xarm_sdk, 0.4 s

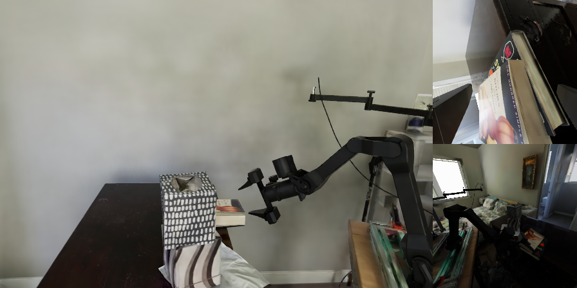R 491 -173 68, 85 -11 -51, -50 8 -86, 86. Camera 294 674 506, 34 -90 -26, -93 -37 5
arm.set_servo_cartesian([491.5, -172.5, 67.8, -120.7, 0.7, -97.8])
arm.set_gripper_position(850)

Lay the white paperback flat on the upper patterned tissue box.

arm.set_servo_cartesian([477.7, -151.7, 63.5, -120.3, 0.2, -97.7])
